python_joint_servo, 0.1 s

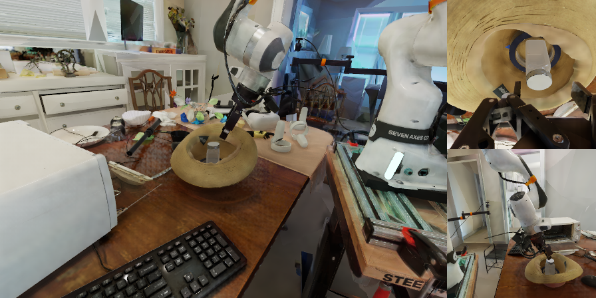R joints 28 16 -20 -142 112 174 -111, 472 -6 154, 39 8 -92, -18 98 1, 68. Camera 285 666 414, 24 -88 -42, -95 -30 7
arm.servo_j([0.497, 0.284, -0.346, -2.487, 1.957, 3.035, -1.937])
arm.gripper.move(0.068)

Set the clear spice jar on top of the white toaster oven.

arm.servo_j([0.507, 0.327, -0.365, -2.449, 2.014, 3.016, -2.002])
